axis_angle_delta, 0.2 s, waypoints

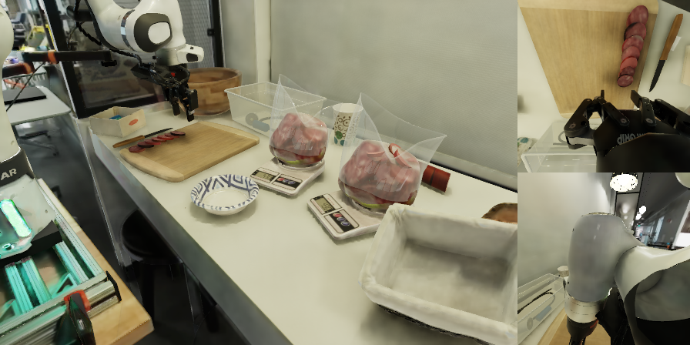R 502 229 94, 11 10 -99, -11 99 9, 65. Camera 1 -667 416, 59 66 -47, 73 -68 -3

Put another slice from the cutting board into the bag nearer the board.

position: -1.3 3.3 -2.6; rotation: -0.01 0.02 -1.00 1.6; gripper: 6.5
